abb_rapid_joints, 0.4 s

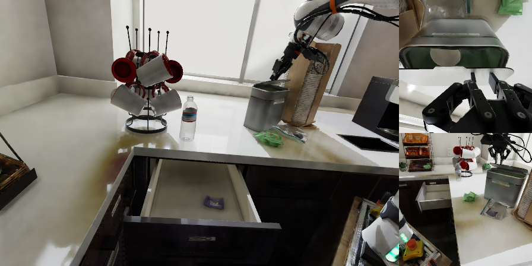R joints -7 2 -22 -109 14 129 -33, 584 -290 273, 36 0 -93, 6 100 3, 31. Camera 172 682 369, 60 -69 -41, -71 -69 12
MoveAbsJ [-7.3,1.6,-22.4,-109.2,13.8,129.4,-33.5], vmax, fine, tool0;
g_MoveTo 30.8;

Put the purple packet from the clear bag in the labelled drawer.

MoveAbsJ [-7.1,-0.5,-22.3,-115.8,12.9,135.4,-34.1], vmax, fine, tool0;
g_MoveTo 30.3;
